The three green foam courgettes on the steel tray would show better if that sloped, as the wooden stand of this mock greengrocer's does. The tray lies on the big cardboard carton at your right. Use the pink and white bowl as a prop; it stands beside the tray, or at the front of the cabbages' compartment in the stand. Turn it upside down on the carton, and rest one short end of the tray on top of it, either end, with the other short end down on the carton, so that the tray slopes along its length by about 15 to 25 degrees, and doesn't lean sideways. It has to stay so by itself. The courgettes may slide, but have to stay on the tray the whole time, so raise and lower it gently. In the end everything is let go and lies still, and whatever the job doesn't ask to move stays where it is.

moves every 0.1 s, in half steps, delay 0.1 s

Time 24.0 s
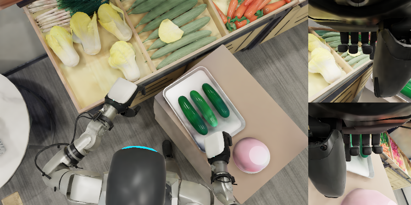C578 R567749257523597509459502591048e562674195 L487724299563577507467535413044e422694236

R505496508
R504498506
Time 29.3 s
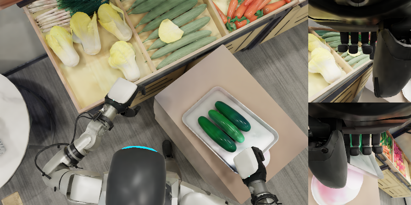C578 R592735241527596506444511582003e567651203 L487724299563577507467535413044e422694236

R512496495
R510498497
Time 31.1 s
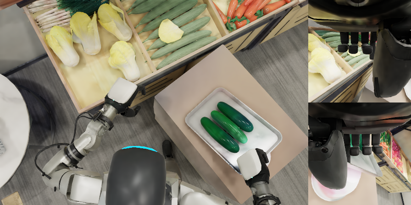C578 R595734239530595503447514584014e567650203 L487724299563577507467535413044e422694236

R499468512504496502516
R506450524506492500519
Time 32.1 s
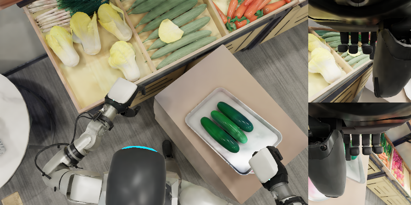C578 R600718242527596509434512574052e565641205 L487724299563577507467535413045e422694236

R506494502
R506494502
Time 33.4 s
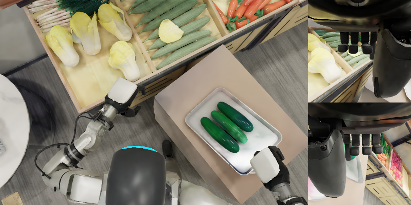C578 R600717243528595510434512574052e565641205 L487724299563577507467535413045e422694236

hold
hold
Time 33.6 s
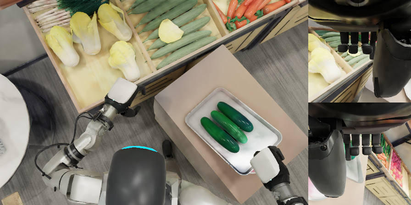C578 R600717243528595510434512574052e565641205 L487724299563577507467535413045e422694236

hold
hold
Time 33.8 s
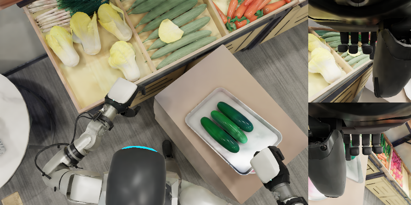C578 R600717243528595510434512574052e565641205 L487724299563577507467535413045e422694236

hold
hold
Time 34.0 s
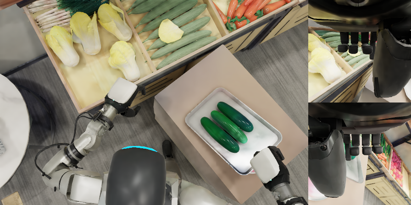C578 R600717243528595510434512574053e565641205 L487724299563577507467535413045e422694236

hold
hold
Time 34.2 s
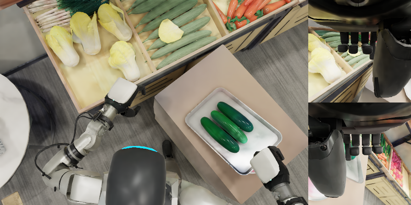C578 R600717243528595510434512574053e565641205 L487724299563577507467535413045e422694236

done
